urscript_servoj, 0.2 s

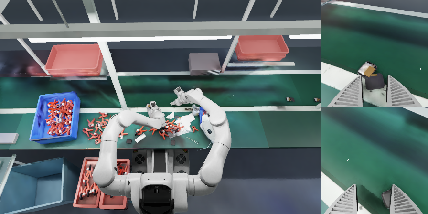R joints 7 -30 -119 -62 98 -37 7, 708 -128 34, 39 28 -88, 58 -82 0, 69. L joints -9 2 140 -88 -161 -38 55, 657 72 20, 66 24 -71, 35 -94 0, 50. Camera -85 -25 1367, 49 1 -87, 0 -100 -1
servoj([0.1164, -0.5226, -2.0704, -1.0860, 1.7114, -0.6414, 0.1268]) # right
rq_move(108) # right
servoj([-0.1652, 0.0344, 2.4396, -1.5327, -2.8066, -0.6681, 0.9562]) # left
rq_move(149) # left

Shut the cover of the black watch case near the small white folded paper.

servoj([0.1109, -0.5217, -2.0755, -1.0850, 1.7092, -0.6419, 0.1254]) # right
rq_move(107) # right
rq_move(150) # left
